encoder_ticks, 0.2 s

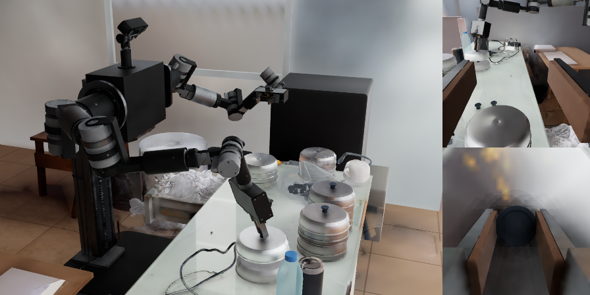R joints -3 51 15 -51 91 82 -34, 701 -500 129, 24 25 -94, 71 -70 -1, 23. L joints 33 48 111 92 46 73 45, 486 279 300, -1 -100 0, -100 1 0, 46. Camera 1021 -1742 852, -32 88 -34, 94 34 0
2011,2632,2223,1462,3080,2983,1667,23,2421,2591,3307,3099,2573,2880,2563,46

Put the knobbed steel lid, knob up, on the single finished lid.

1992,2629,2217,1458,3081,2959,1664,0,2421,2591,3307,3099,2573,2880,2563,46
